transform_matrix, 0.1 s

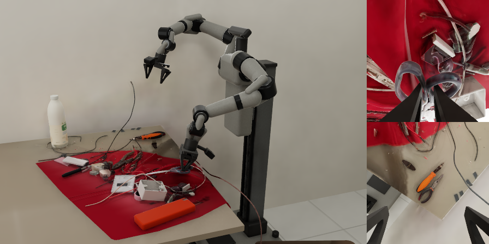R 401 -151 360, 31 3 -95, 60 -78 17, 89. L 421 347 85, 30 3 -95, 25 96 11, 13. Camera 919 1698 820, -32 -88 -34, -94 34 0
right matrix: 0.737 0.603 0.305 0.401 0.626 -0.780 0.027 -0.151 0.254 0.171 -0.952 0.360; gripper: 0.089
left matrix: -0.921 0.254 0.296 0.421 0.276 0.961 0.033 0.347 -0.276 0.112 -0.955 0.085; gripper: 0.013

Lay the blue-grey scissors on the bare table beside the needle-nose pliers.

left matrix: -0.907 0.248 0.339 0.407 0.260 0.965 -0.011 0.355 -0.330 0.079 -0.941 0.092; gripper: 0.000
